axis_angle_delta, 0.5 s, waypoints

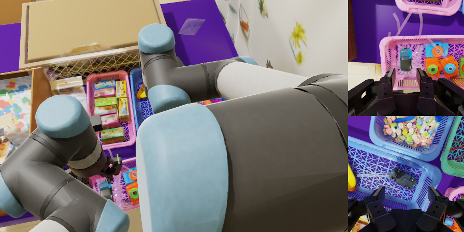R 472 -12 74, 0 0 -100, -92 -38 0, 74. L 281 151 106, 0 0 -100, 18 -98 0, 37. Camera -2 -3 806, 54 -5 -84, -10 -99 0

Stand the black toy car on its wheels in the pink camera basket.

right position: 0.0 -0.1 0.0; rotation: 0.00 0.00 1.00 58.6
left gripper: 3.7
